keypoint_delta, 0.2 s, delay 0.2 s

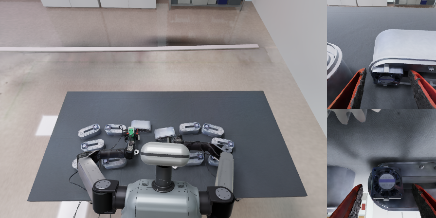R 100 1253 610, -10 78 62, -99 0 -16, 57. L -197 1259 659, -1 40 92, 100 0 1, 57. Camera 1303, 2 82 57, 100 -2 0

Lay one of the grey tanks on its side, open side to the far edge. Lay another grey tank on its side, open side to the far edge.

R507472491505501499496501497 L502476486504500501495500500
